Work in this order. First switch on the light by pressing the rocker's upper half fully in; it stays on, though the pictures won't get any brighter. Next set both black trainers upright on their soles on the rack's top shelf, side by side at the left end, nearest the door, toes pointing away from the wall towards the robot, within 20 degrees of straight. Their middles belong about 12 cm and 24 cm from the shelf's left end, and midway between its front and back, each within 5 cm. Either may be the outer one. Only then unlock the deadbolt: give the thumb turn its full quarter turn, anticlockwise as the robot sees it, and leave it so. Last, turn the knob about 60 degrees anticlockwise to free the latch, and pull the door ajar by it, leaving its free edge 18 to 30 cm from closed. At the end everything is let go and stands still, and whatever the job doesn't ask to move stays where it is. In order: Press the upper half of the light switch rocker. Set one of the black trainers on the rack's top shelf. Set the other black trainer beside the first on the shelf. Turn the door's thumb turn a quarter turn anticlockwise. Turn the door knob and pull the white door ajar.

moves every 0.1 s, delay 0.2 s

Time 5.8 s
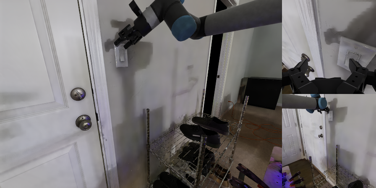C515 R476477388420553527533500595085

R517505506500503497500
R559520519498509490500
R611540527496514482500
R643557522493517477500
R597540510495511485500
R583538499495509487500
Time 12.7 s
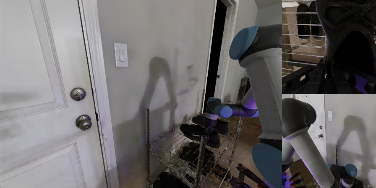C515 R621637420488599490576516563007

R500482502
R500482502
R501487502
R501492502
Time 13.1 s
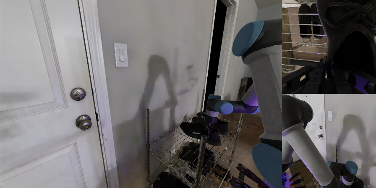C515 R620631420488599489576516563007

R501497503
R501497503
R501498502
R501498501
hold
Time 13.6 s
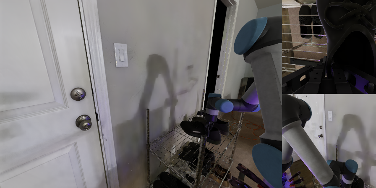C515 R620629420488599490576516563007

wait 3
R495500502500492500493
R489500503500484500493
R484500503500477500493
R483501501500477500493
R483502501499477500493
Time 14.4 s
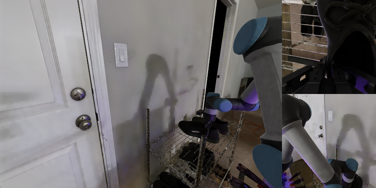C515 R618629421490599489566515574007

R483503501499477500493
R483503501499477500493
R482503500500477500493
R482503500499477500493
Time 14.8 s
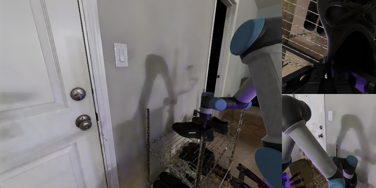C515 R613628422493599487545515588007

R482503500499477500493
R483503501499477500493
R483503500499477500493
R483503500499477500493
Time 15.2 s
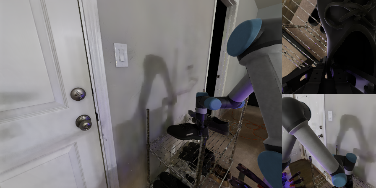C515 R606628423498599485515515598007

R483503500499477500493
R483503500500477500493
R482504499499477500493
R482504499499477500493
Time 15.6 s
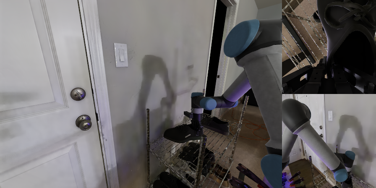C515 R601628424502599485487515598007

R482503500499477500493
R483503500500477500493
R483503499500477500493
R483504499499477500493
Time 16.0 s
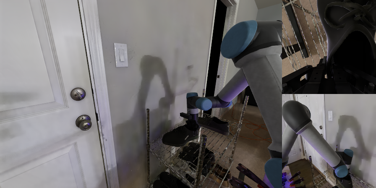C515 R595628425506599486460515590007

R483503499499477499493
R482503500499477499493
R482503499500477500493
R482503499499477500493
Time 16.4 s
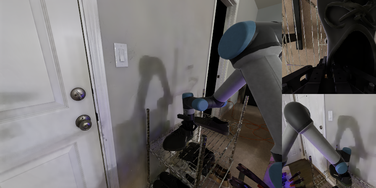C515 R589629425510599488436515576007

R483503499500477500493
R483504498499477499493
R483504498500477500493
R483504497499477500493
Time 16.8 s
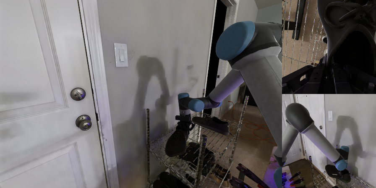C515 R583628425513599492418515555007

R483503498499477500493
R483504497499477499493
R483504498500477499493
R483504497500477500493
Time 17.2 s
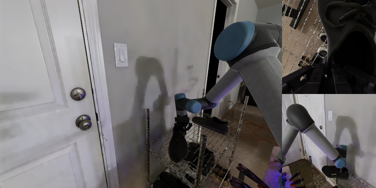C515 R577628425515599496406515529007

R483504497499477500493
R483504496499477500493
R482504496499477499493
R482504496499477500493
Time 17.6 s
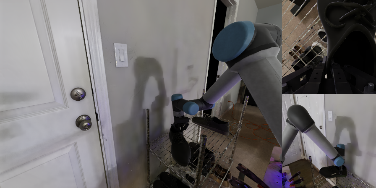C515 R572628425515599500401515505007

R483504495499477499493
R483504496499481500493
R483505495500485499493
R483505495499488500493
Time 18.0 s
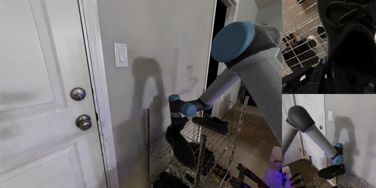C515 R565628425515599504405516474007

R484505495500489500493
R484505495499489500493
R483507494499488500493
R483508494499487499493
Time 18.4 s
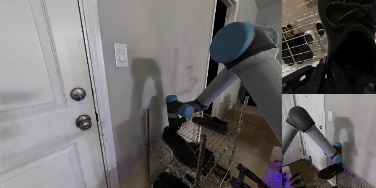C515 R560629424514599507409515462007

R484508494499488500493
R485509495500489500493
R485510495500489500493
R484511495500488499493
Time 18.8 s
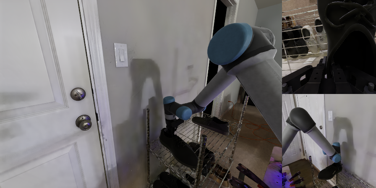C515 R554630423513599508416515449007

R486511494499488499493
R491513496499493500493
R496516497499497500493
R499515498
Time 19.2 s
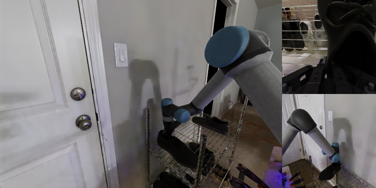C515 R550633422512599510423516438007

R499513498
R499508498500500500535
R499506498500500500535
R500504498500500500535
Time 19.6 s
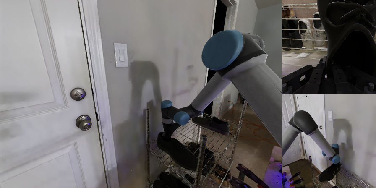C515 R549636422512599510423515438007

R500504498499500499523
R500504497499500499510
R500503498
R500502498
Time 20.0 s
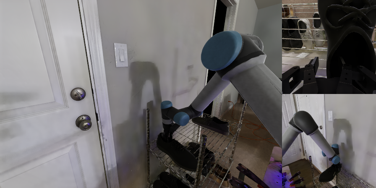C515 R549637421512599510423516438042

hold
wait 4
R500494499
R499488499
R498483499
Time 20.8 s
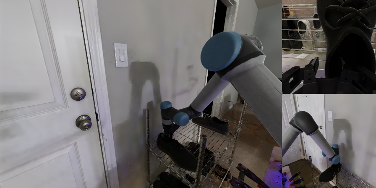C515 R549637421512599509423516438042

R497482499
R497481499
R497480500
R498480500
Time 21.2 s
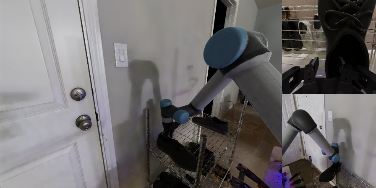C515 R549632420513599509423515438042

R498479500
R497479500
R497479500
R497480500
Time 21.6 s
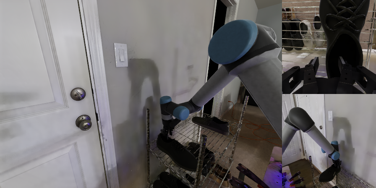C515 R548626419513599509423515438042

R497479501
R498485501
R498490502
R499495502
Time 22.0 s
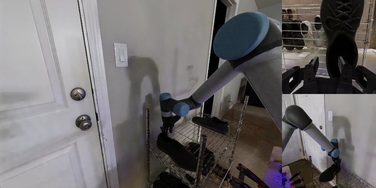C515 R547621419513599509423515438042

R499496502
R500496502
R500496502
R500497501
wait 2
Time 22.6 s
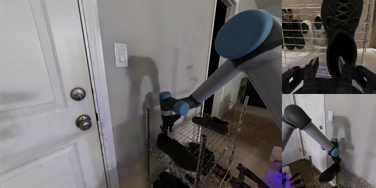C515 R547620419513599509423516438042

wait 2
R506499506
R522498522499500501500
R547497544497501501500
R575496563495502502500
R601495573494502503500
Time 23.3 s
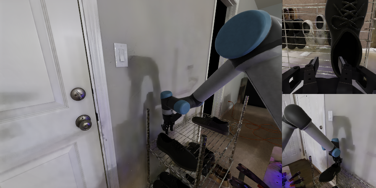C515 R554619426512599508423514438042

R624494575494502504500
R641494569494502505500
R595498541496502504500
R599497532496502505500
